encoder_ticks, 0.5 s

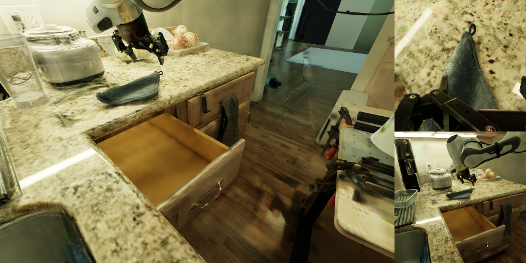R joints 12 55 32 -54 -59 94 -68, 738 244 92, 22 -50 -84, -93 -37 -2, 88. Camera 276 675 261, 44 -68 -59, -84 -54 0
2187,2676,2416,1434,1379,3117,1274,88

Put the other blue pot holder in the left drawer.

2172,2767,2395,1497,1357,3186,1263,88
